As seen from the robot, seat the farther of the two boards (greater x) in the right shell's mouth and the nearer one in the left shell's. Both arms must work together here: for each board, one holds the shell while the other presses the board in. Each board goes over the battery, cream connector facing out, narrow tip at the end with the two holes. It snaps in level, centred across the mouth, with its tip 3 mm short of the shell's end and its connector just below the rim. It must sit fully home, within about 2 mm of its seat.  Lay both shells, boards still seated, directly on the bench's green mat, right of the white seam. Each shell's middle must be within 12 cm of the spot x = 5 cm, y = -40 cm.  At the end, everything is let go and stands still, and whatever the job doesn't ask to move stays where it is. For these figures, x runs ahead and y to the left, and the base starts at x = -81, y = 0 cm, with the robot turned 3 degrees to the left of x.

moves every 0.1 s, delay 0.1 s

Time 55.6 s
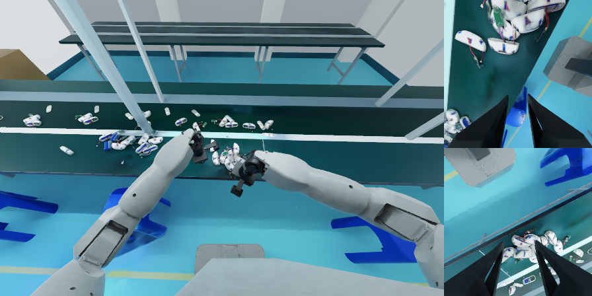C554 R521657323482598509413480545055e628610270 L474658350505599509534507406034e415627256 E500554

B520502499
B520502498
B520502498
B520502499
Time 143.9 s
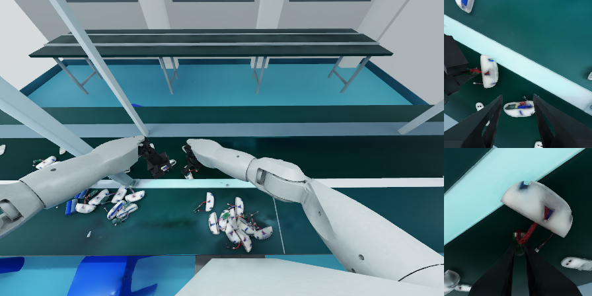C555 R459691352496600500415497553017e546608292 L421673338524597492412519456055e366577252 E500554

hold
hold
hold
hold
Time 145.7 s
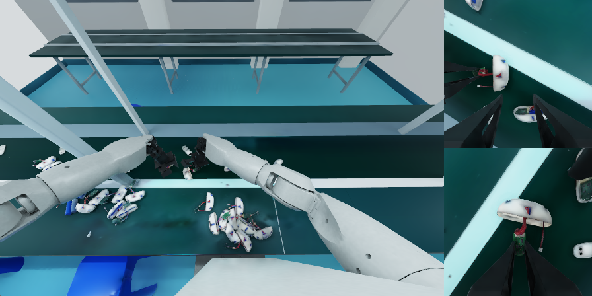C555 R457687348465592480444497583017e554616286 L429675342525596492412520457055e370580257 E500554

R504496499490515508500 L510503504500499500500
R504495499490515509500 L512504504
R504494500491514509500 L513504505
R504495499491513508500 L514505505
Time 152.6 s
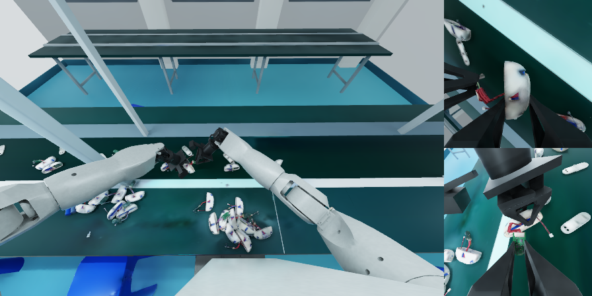C555 R460666348435571473480518596017e565623280 L446673349533591525424541450038e369581255 E500554

R506483509501498497500 L505486499512488495490
R506485508501498497500 L505489498512488495490
R507488508501498496500 L506491499512488495490
R507489509501498496500 L507492499512488495490
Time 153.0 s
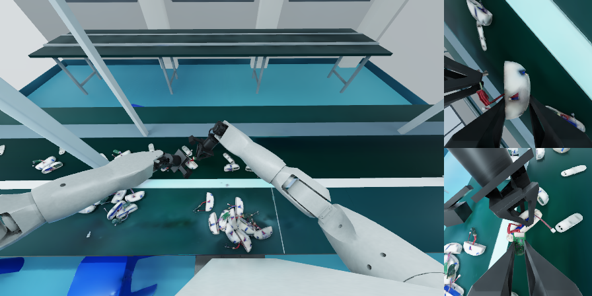C555 R462660351438573471478519596017e565619284 L449668351534582547438557446038e366580249 E500554

R507490509501498496500 L507494500511488495490
R508492510500498496500 L508495500511488495490
R508494509500499496500 L509496501511488495490
R507494510501499496500 L511497500512488495490
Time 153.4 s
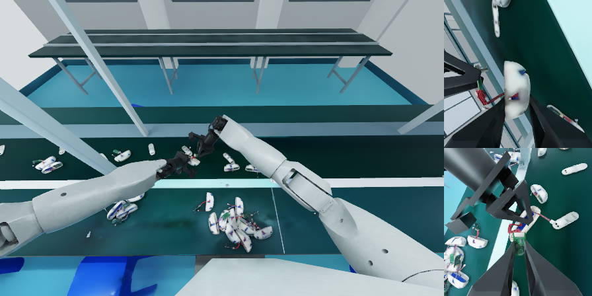C555 R464657354443576470476520595017e565615288 L450665353528569567452570447038e366583246 E500554

R506493508501498496500 L513498500512488494490e509521493
R507494508501498496500 L513498499511488494490e510523494
R506494509501499496500 L512500499511487494490
R506494509501499496500 L513502499511488494490
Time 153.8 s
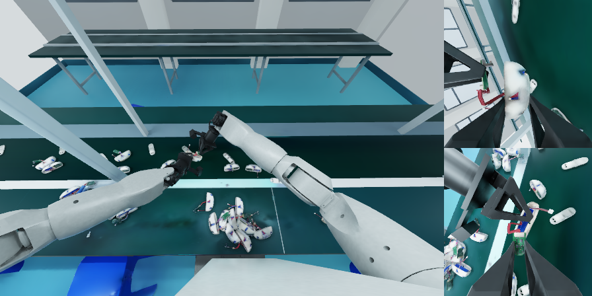C555 R467655357448579469475520595017e565612291 L453663356519553583467583455038e369591244 E500554

R506495509501499496500e504486511 L515502500511488494490
R507495509502499497500e505485511 L514501502511488494490
R507494509502500497500 L511503502510489494490
R507495510502501497500 L510504500508491495490e522531489
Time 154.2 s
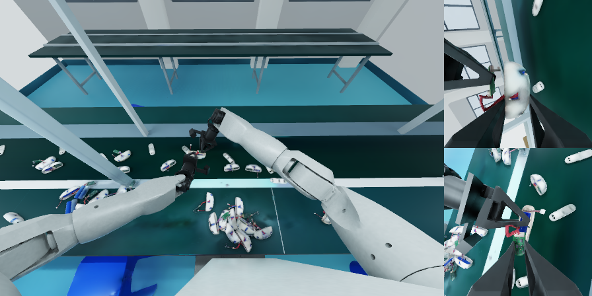C555 R469654358453582469473520594017e566608294 L458661358507536593481592466038e376601243 E500554

R506497507 L508505499506492496490e521529488
R505497506501500498500 L508505498507492496490
R505499505501500497500 L509505498507492496490
R506499506501500497500e503488508 L510505499506492496490
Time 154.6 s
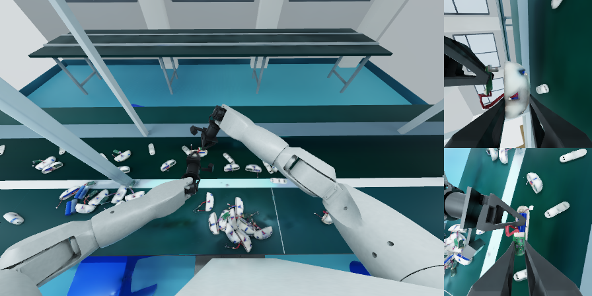C555 R470652361454584470474519595017e566606296 L460661359499525597489596475038e383611240 E500554

R504498504e504488507 L507502500503495497490
R503496504 L504501499e510511490
R502497504 Le504505491
R501499502 L499500497
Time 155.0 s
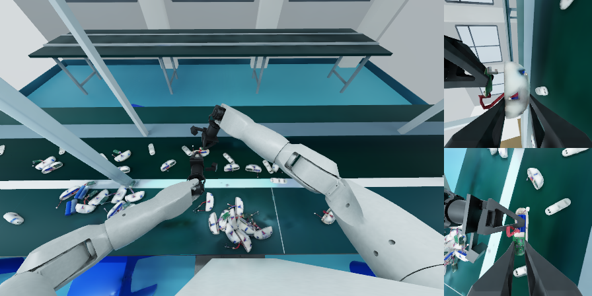C555 R471653362457585471474520595017e568603298 L462662360491520598494598480038e389619238 E500554

L503504495
L501500498
hold
hold
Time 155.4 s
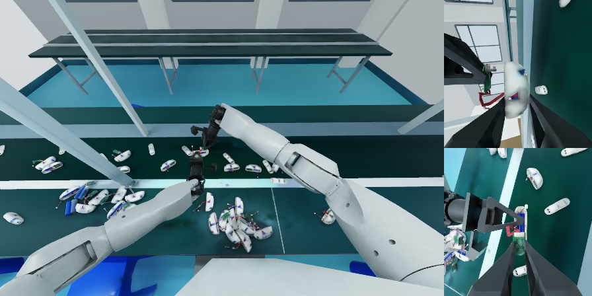C555 R472653362457585471474519595017e568603298 L462663360491520598494598479038e390619237 E500554

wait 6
R500503499499500498500
R500507499499500496500
R500505500499500497500
R500503499500500497500
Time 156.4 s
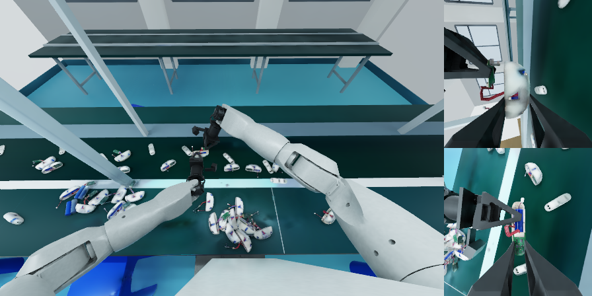C555 R473655363458586471476521595017e568603298 L462663359492520598494598479038e390619237 E500554

R498503498500500497500
R498504498499500497500
R498504498e498494503
R498505498e500494503
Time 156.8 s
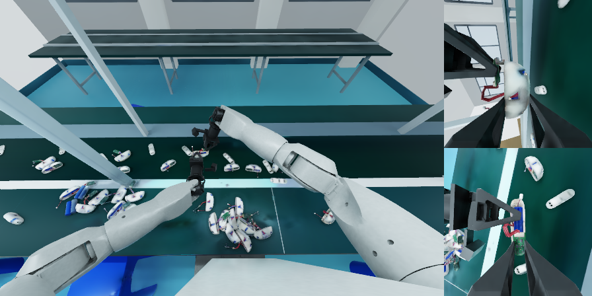C555 R473657363461587470478523595017e566602298 L462663359492521597494597478038e390619237 E500554

R499503499 L500497501
L500497501
L500496501
L500497500
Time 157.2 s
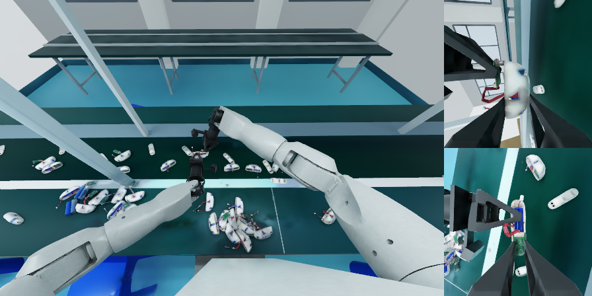C555 R473658362462587469478524595017e566601299 L461664359491522597494597478038e390619236 E500554

L500497501
L501497501
L501497500
L500497500
L500497500
L500498500
L501498500
L500498500
L500498500
L500498500
R499498499 L500498500
R498498498 L500498500
R497498498500501499500 L500498500
R495497497
R496497497
R497498497
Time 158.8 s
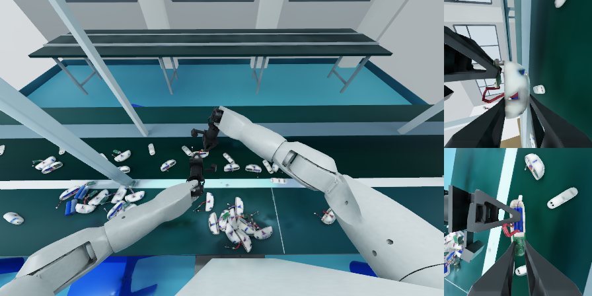C555 R473658362462588470479523595017e566601299 L461664359491521597494597478038e390619236 E500554

R497498497
R498498497
R497498497
R498498498
R499498498
R499498498
R499498498
R499498498
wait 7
R499497500499501502500
R499494500498501504500
R499495498497501505500
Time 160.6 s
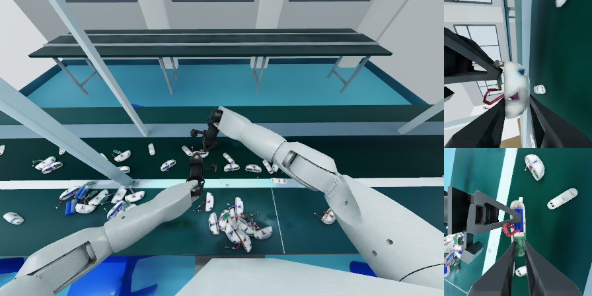C555 R472658362462587470479524595017e566602299 L461664359491521597494597478038e389619236 E500554

R500497500498501505500
R500497501498501505500
R500497500497501505500
R501498500498501503500
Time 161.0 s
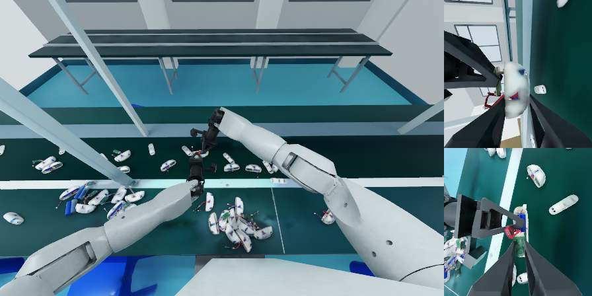C555 R470657360456583467478525594017e566603298 L461663359491521597494598479038e389619236 E500554

R502499502
R502498502
R501497502
R502497503
R501497502
R501497502
R500498501
R500498501
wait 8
R501499501500500502500
R502499502501500504500
